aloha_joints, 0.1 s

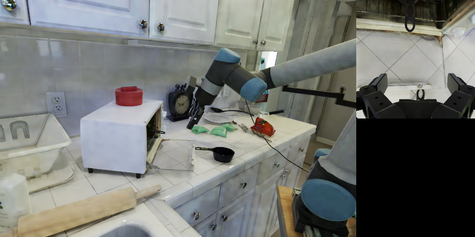R joints -196 -101 125 -141 -89 -36, 500 3 173, 44 -11 -89, 29 -92 26, 85. Camera 237 750 433, 37 -88 -30, -91 -41 6
[-3.414, -1.756, 2.182, -2.468, -1.558, -0.630, 1.00]

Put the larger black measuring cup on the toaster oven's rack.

done
